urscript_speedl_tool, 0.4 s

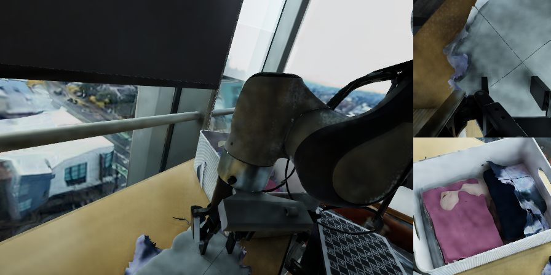R 107 338 297, 2 100 -1, -97 1 -23, 54. Camera 408, 9 35 93, 97 -25 0

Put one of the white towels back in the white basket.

speedl(in_tool([-0.001, 0.001, 0.007, -0.01, 0.00, 0.00]), a=5)
rq_move(254)
